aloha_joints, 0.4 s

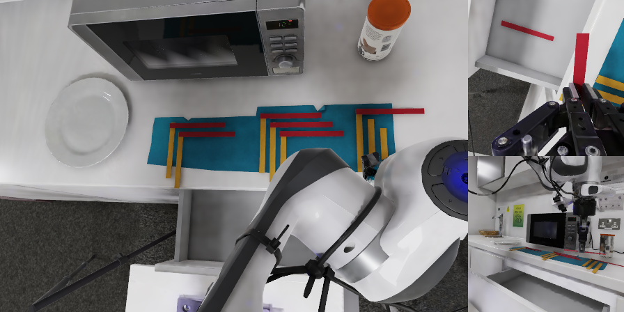R joints -5 -11 -38 -135 -4 129 31, 363 -329 80, 7 1 -100, 94 33 7, 11. Camera 293 -198 714, 20 21 -96, 5 -98 -20
[-0.085, -0.196, -0.660, -2.362, -0.071, 2.251, 0.534, 0.13]

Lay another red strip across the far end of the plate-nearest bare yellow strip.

[-0.112, 0.429, -0.622, -1.765, 0.294, 2.105, 0.712, 0.00]
